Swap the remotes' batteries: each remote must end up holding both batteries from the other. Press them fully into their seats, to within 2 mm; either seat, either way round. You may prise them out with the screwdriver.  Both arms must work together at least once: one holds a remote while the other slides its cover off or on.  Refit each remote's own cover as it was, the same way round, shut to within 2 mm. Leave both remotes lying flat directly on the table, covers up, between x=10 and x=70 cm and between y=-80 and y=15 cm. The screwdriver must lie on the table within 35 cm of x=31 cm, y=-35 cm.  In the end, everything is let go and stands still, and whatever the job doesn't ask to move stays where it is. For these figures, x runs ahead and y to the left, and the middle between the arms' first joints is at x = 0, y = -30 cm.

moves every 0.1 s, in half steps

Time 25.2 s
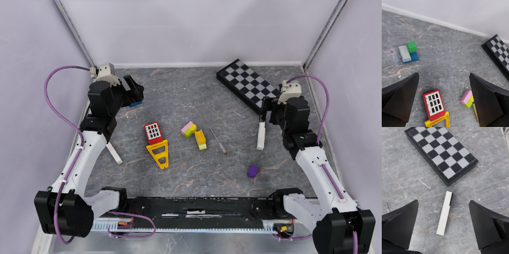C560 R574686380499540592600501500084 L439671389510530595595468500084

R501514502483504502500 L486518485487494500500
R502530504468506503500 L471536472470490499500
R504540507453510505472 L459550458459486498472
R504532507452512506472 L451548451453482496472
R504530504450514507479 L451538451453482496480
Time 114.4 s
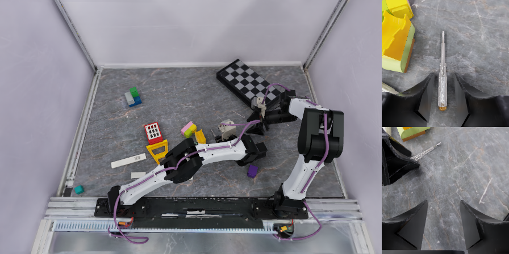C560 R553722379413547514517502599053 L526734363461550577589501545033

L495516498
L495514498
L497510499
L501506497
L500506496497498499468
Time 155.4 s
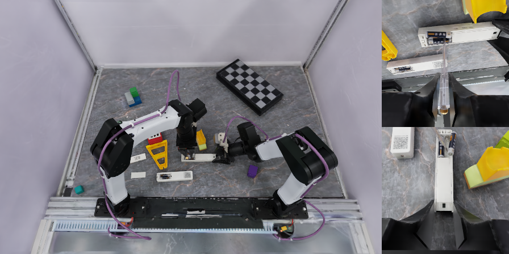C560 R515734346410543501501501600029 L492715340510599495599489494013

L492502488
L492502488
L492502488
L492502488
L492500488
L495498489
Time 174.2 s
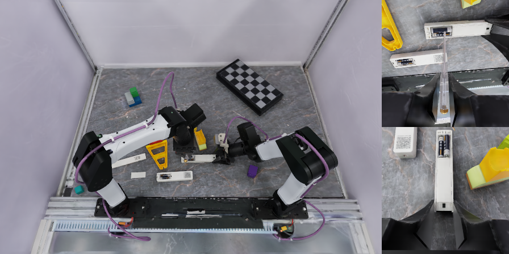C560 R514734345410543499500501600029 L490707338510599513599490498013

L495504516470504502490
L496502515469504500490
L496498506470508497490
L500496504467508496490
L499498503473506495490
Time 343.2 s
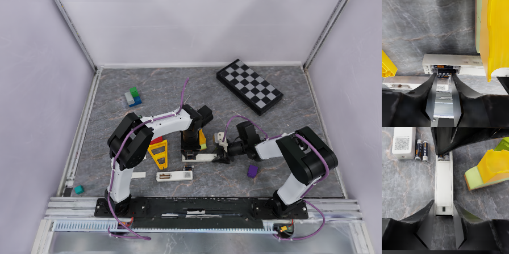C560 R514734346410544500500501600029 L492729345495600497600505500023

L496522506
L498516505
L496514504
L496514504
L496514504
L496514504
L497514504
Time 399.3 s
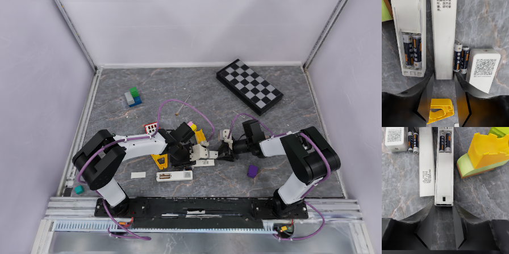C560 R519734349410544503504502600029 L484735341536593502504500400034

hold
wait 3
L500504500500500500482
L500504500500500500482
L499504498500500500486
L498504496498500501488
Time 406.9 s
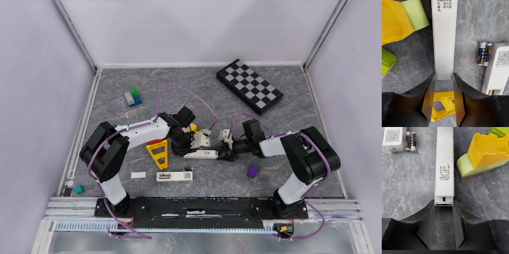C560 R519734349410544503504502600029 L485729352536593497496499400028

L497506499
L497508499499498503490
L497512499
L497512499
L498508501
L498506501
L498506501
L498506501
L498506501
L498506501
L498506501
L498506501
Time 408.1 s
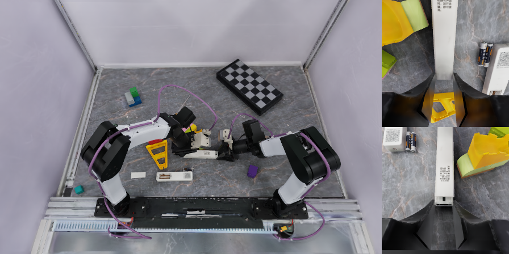C560 R519734349410544503504502600029 L485730352535594497496498400028

L497504499
L497504499
L497504499
L497504499
L497502499
L497502499
L497502499
L496504500
L496502500
L496502500
L496504500
L496504500501502502490
L496504502
L496506502
L496506502
L496506502
L496506502
L496506502
L496506502
L496506502
L496506502
L496506502
L496506502
L496506502
L496506502
L496506502
L496506502
L496506500
L496506500
L496506500
L496506502
L496506500
L496506500
L496506500501504502514
L496506500501504502513
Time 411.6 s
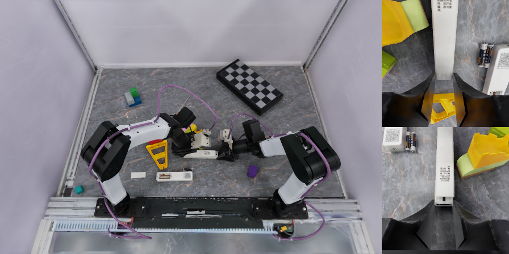C560 R519734349410544503504502600029 L485730352535594497496499400034

L496504500501504502511
hold
L503490501
L504490500
L504490498
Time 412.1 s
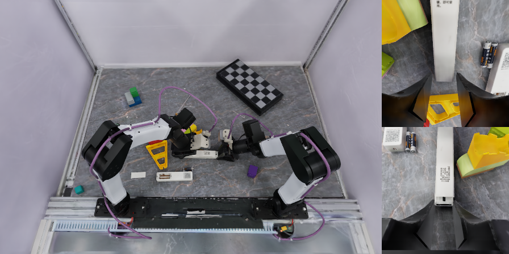C560 R519734349410544503504502600029 L484732352534594498495499400040

L504490498
L493490499501500493500
L483490502500500487500
R500500500501502502514 L474490502501500479500
R500500500501500502512 L471490496501500475500
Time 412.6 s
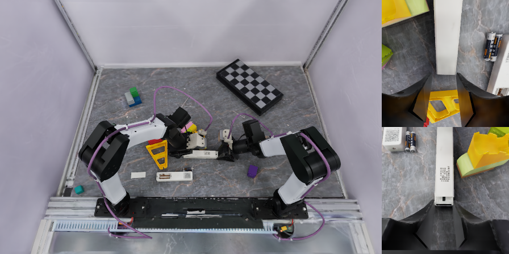C560 R520735349411545503505503600034 L480732353536593497497498400040

R500500500500500500510 L477490494502504472500
R496492504 L487488496502506472500
R496492504 L496490497503506474500
R489492505 L504492496502506481500
R483492506 L513492494502506486500
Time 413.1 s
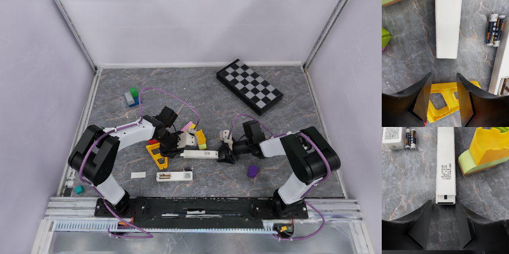C560 R520735348411545503505503600040 L475732353544590498497499400040

R481492507 L516492492501504488500
R475492508 L514492493502502490500
R473492509 L513492494502502490500
R471492510 L512492492500502491500
R478492509 L510494493501502493471
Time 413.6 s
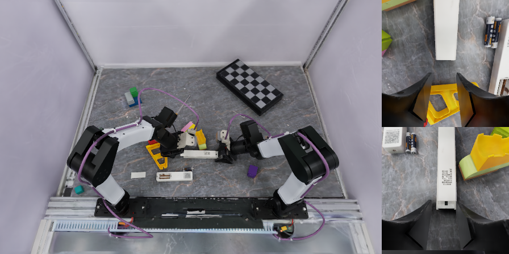C560 R517735348411545503505503600040 L476731353547588498495500400036

R483492511 L507494496500502496471
R487492511 L503498496501500497479
R489492510
R489492510
R489492510
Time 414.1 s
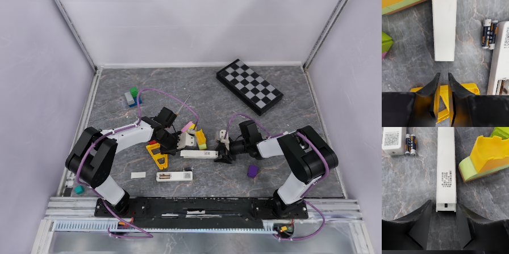C560 R517735348411545503505504600040 L476731352548587498495500400011

R491492509
R493492508
R496492504
R496492504
R496494504
R496492504
R497494504
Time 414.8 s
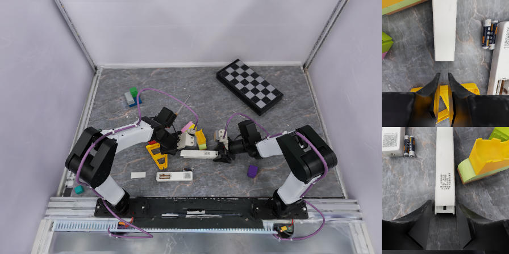C560 R516735349411546503506504600040 L476731352548587498495501400011

R497494504
R497494504
R497494504
R499494503
R498496501
R498496501
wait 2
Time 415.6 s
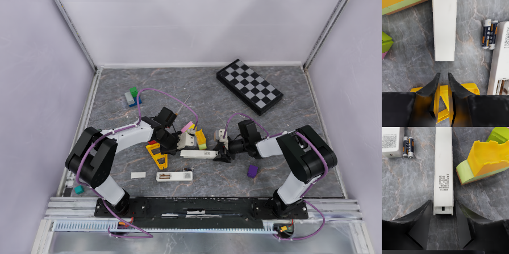C560 R516735350411545504506503600040 L476731352548587498495501400011

R500498500501500502478
R500498500501500502478
R499498498501500502484
R501498497499500503490
R501500497499500503490
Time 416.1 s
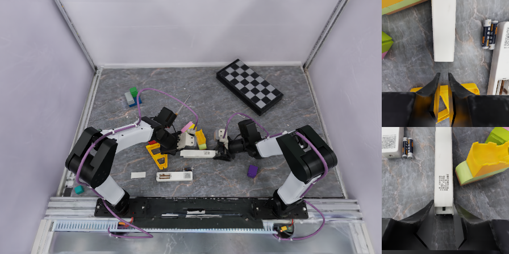C560 R516734350411545504506502600029 L476731352548587498495500400011

R501500497498500501490
R500500496
R501502493
R502502495
R502502495
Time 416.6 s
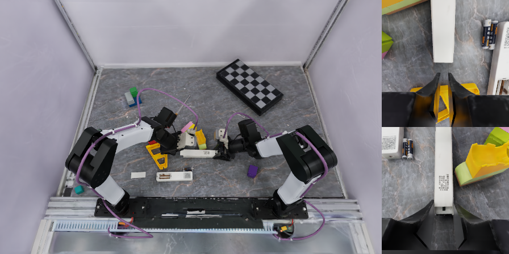C560 R515734350410544504505502600029 L476731352548587498495500400011

R502502495
R502502495
R503502496
R503502496
R503502496
R502502495
R502502495
R501502497
hold
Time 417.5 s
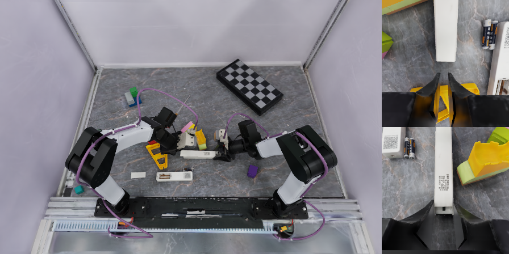C560 R516734349410544503505503600029 L476731352548587498495500400011

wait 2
L512502496
L523502493498498501500
L532502493
L534504496
R495498503 L531504505
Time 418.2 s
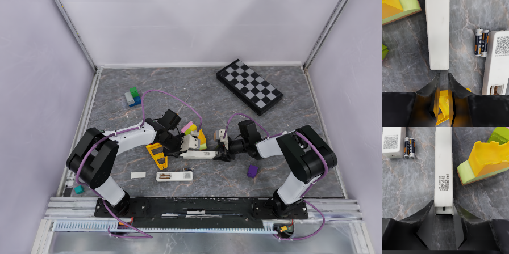C560 R516734349411544503505503600029 L480731350548588497495499400011

R492498502 L530504510
R492498502 L525502514
R488498504 L526498516
R487498504 L530494516
R484498504 L532494515
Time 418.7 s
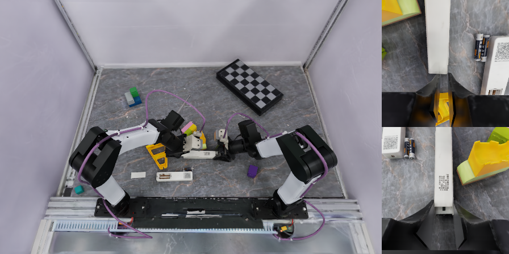C560 R516734349411545504506504600029 L481732349545589498497499400011

R487498504 L538492513504502494500
R487498504 L544490512503502492500
R487498504 L546488513502504490500
R487498504 L546488513501504488500
R487498504 L546488513502506486500
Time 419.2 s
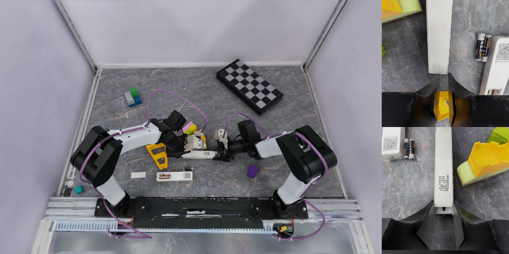C560 R515734349411545504506504600029 L480732349541591499499499400011

R489498505 L546488513503506483500
R491498504 L549488513503506483500
R494498505 L551488513502508481500
R494498505 L551488513502508481500
R494498505 L549488513504508480500
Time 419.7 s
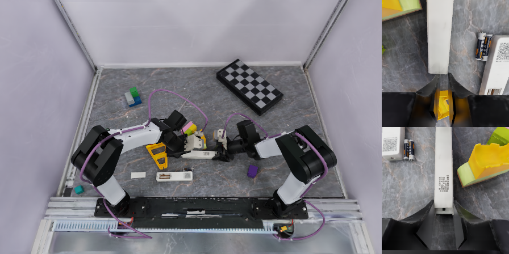C560 R515734349411545504506504600029 L480732349540591498500498400011

R494498505 L548488512504508480500
R494498505 L548488512504508480500
R496498504 L548488512504508480500
R494498505 L546486513504506480500
R496498504 L546486513504506480500
R496498504 L546486513504506480500
R496498504 L546486511504506480500
R496498504 L544486512504506482500
R496498504 L544486512504506482500
R496498504 L542486513504506482500
R496498504 L541486511504506482500
R496498504 L541486511504506482500
R496498504 L539486512504506482500
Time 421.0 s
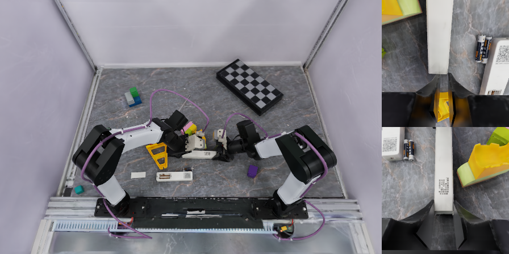C560 R515734349411545504507504600029 L481732350541591498499498400011

R496498504 L539486512504506482500
R496498504 L539486512504506482500
R496498504 L539486512504506482500
R496498504 L539486512504506482500
R496498504 L538486513504506482500
R496498504 L537486511504506482500
R496498504 L537486511504506482500
R496498504 L537486511503506483500
R496498504 L537486511503504483500
R496498504 L537486511503504483500
R495498503 L537486511503504483500
R495498503 L536486509503506483500
R495498503 L534486510503506483500
R495498503 L534486510503506483500
R495498503 L534486510503506483500
R495498503 L534486510503504483500
R495498503 L534486510503504483500
R495498503 L534486510503504483500
R495498503 L534486510503506483500
R495498503503498501509 L534486510503506483500
R495498503 L534486510503506483500
R495498503 L534486510503504483500
R496498504 L530488507504504485500
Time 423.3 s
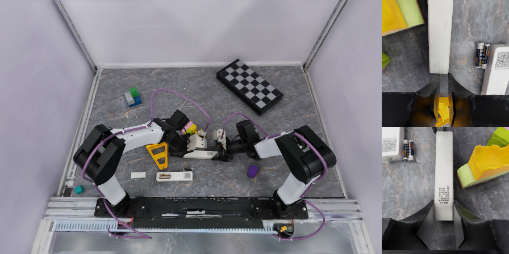C560 R514734349411545504506503600029 L484731350544590498498499400011

R498498505 L517490507502502490500
R497498504 L517492507502502490500
R499498503 L514492506503502492500
L507494505
L507494505
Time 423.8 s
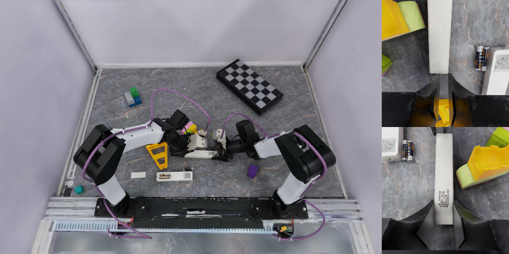C560 R514735350411545505506503600029 L485731350546589498497499400011

L507494505
L505494506
L505494506
L504494504
L504496504
L504496504
L504496504
L504496503
L504496503
L504496503
L504496503
L504496503
L504496503
L504496503
L504496503
L504496503
R497498499499498503521 L486478503
R497498499499498503521 L469462504
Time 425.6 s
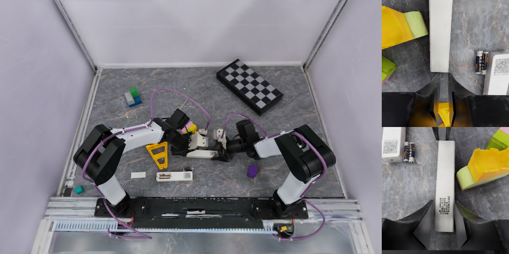C560 R513733349410543503504502600041 L490729352553585498495501400011

R503502501500502500516 L455444500498496505500
R511512504499506494500 L425444484491488522500
R526500503498508492500 L416472466478472536500
R538484501498508492500 L414502449466458544500
R549468500498508492500 L411532437455446549540
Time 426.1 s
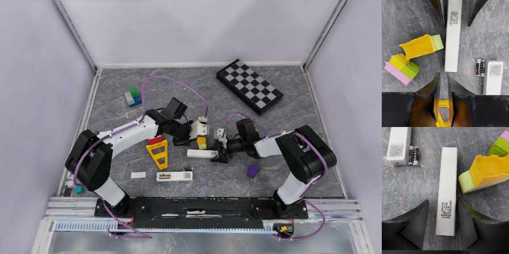C560 R514731349409542501503502600049 L493715355561579502499503400017

R554450500499506494500 L407542435451438554540
R552448496497504495500 L413540438456434555533
R549450491495502494500 L415540446460432558506
R538472486493502495500 L414544449461430560500
R528490484492500493500 L412546452461428562500
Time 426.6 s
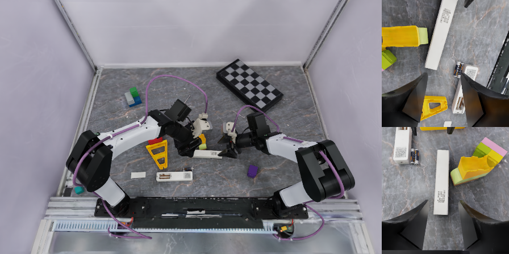C560 R520721351409542505505499600049 L494714348556583500525483405055

R517504485491500496500 L412550457464426563500
R514506488493502495500 L412552457465426564500
R512502496496502496500 L414554458467426563500
R511502499 L415552460469424563500
R509500500 L415550464473424563500
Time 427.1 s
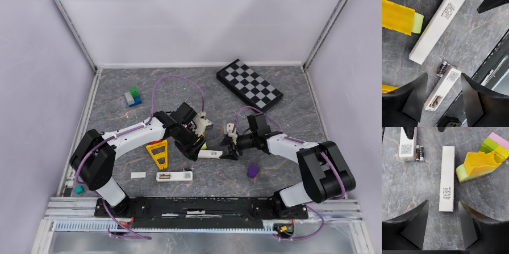C560 R522722348410544502504503600049 L495716342548588501555471422055

R506498504 L416548466473424563500
R504498503 L416548470478424563500
R502496504 L417548472478424563500
R502496504 L415550473480424563500
R502498504 L416550475482424563500
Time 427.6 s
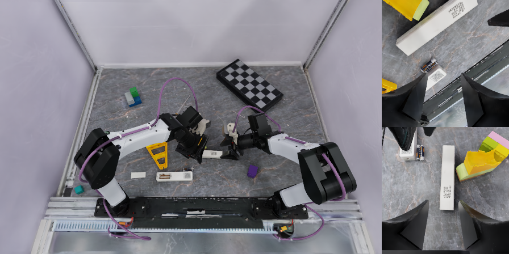C560 R522721348410544502504503600049 L497717338541591503577467446055

R502500504 L417550477486422561500
R502502504 L416550479488422562500
R501504502 L416550484490422561500
L415554486493422562500
L411556491496438560500
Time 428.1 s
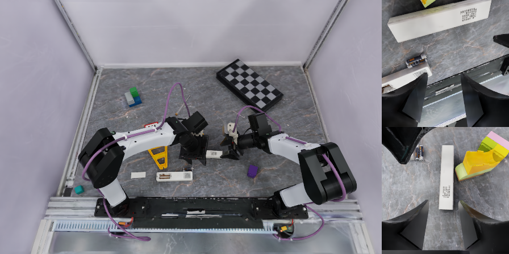C560 R522721349410544503504503600049 L500719335532595505593470479055

L406556495497452557500
L403556499500464554500
L402558500502472553500
L402560500502476553500
L401556498503480550500
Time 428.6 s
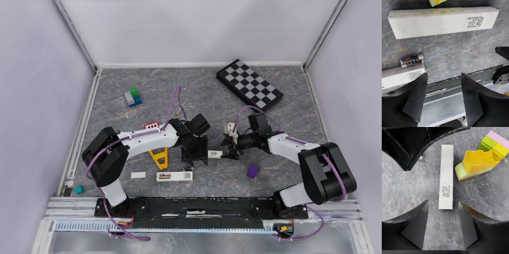C560 R522721349411545503505503600049 L502722334528596507596472496055

L397554495503482550500
L396550494503484550500
L394550493502486553500
L391550492502488553500
L390550490502488553500
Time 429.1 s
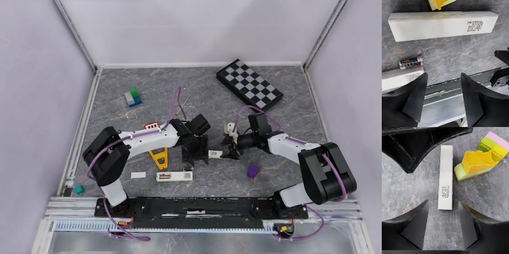C560 R522721349410544503505502600049 L502723335527596508596473498055

L394548488501488551500
L404538492501490547500
L424524500504492538500
L442512504504496530500
L454508503504498522500
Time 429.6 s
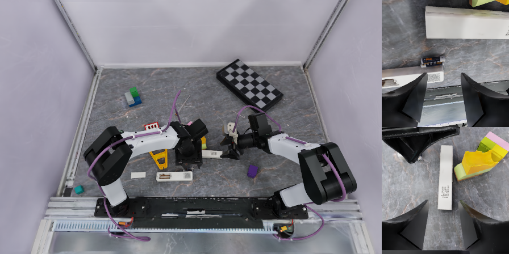C560 R522721349410544503505502600049 L493727333512599507599488501055

L468504503504498516500
L479502504504500512500
L488500504503500505500
L496500502
hold
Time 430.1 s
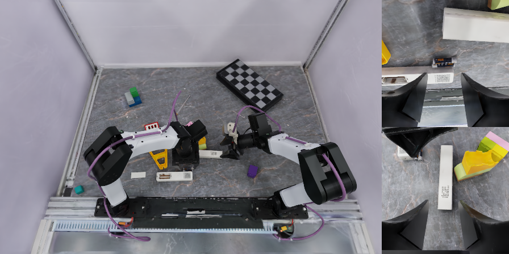C560 R522721349410544503505502600049 L489728333505599509600495502055

L504498500
L504498500
L504498500
L504498500
L504498500
L504498500
L505498502
L505498502
L505510502496500502500
L505518502496500504500
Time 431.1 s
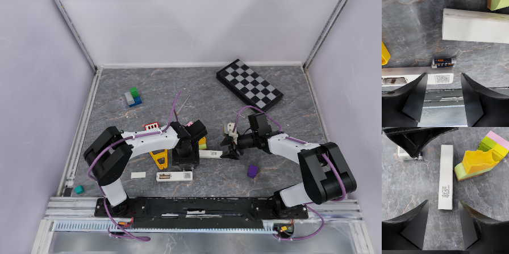C560 R522722349410544503505502600049 L489728333505599509600495502055

L505522502494500505500
L508524503494500505500
L512518505496500504500
L513514507
L515512508496500502500
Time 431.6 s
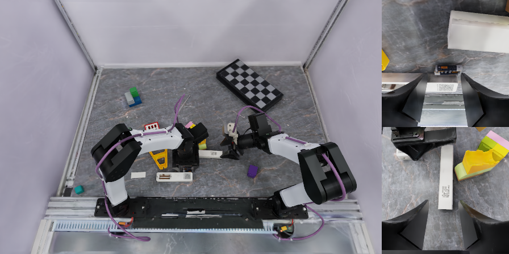C560 R522722349410544503505502600049 L488733332499600505600500502055

L516510510496500502500
L516510510
L515504508
L513498509
L515496508
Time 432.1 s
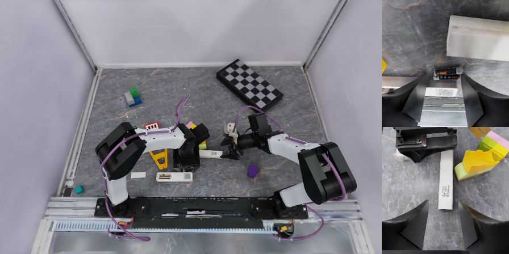C560 R522722349410544503505502600049 L489735332498600504600502502055

L515496508
L515496508
L513496509
L513496507
L506496504
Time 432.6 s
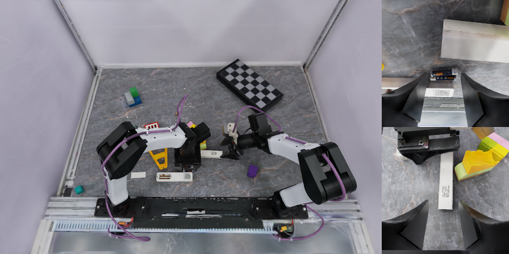C560 R522722349410544503505502600049 L490735333499600504600501502055

hold
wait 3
L497500504
L493500508498496501500
L493500517500494500500
L494500523500492500500
